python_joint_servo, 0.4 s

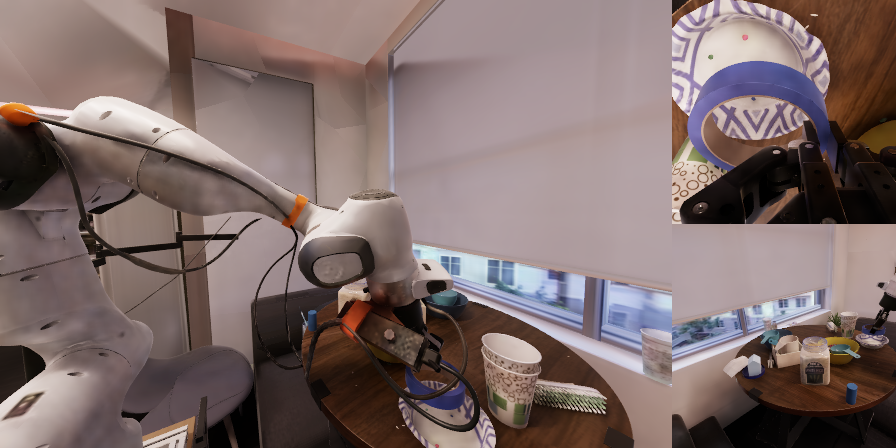R joints -4 -13 -16 -134 12 138 -44, 520 -160 102, 34 11 -94, -29 96 0, 12. Camera 216 -455 401, 43 90 -7, 90 -44 -2
arm.servo_j([-0.076, -0.224, -0.278, -2.338, 0.211, 2.405, -0.771])
arm.gripper.move(0.012)

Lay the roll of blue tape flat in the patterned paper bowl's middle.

arm.servo_j([-0.073, -0.193, -0.302, -2.330, 0.255, 2.443, -0.823])
arm.gripper.move(0.000)
